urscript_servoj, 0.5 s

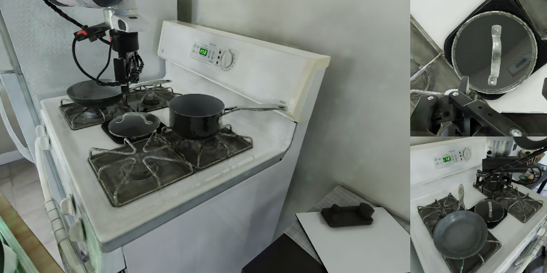R joints 3 -4 13 -131 0 128 68, 485 140 142, -1 0 -100, 79 61 -1, 88. Camera 72 -469 417, 68 51 -53, 62 -78 5
servoj([0.0551, -0.0710, 0.2244, -2.2918, 0.0074, 2.2285, 1.1865])
rq_move(2)

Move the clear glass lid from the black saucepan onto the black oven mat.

halt
